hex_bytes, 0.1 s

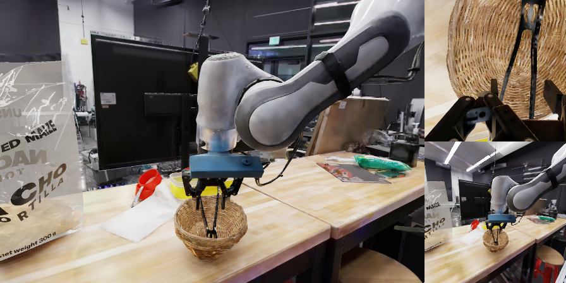R 4 254 548, -4 96 28, -99 0 -13, 56. Camera 345, 1 18 98, 100 -4 0

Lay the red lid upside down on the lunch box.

7E78077A48008008005CE
